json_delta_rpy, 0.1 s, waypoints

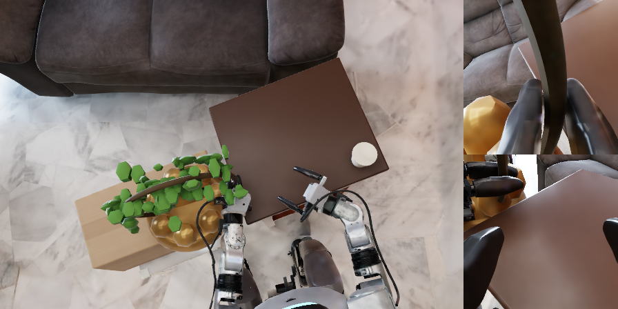R 307 -96 824, 74 64 -21, 67 -73 12, 78. L 371 40 798, 95 -27 -19, -32 -88 -35, 16. Camera 135 14 1859, 27 1 -96, -29 -95 -9

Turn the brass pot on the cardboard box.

{"right": {"position": {"x": -0.6, "y": -0.3, "z": 0.5}, "rotation": {"roll": 0.1, "pitch": 0.3, "yaw": -0.8}, "grip": 1.00}, "left": {"position": {"x": -3.2, "y": 3.7, "z": 0.0}, "rotation": {"roll": -2.5, "pitch": 0.5, "yaw": 0.0}, "grip": 0.64}}
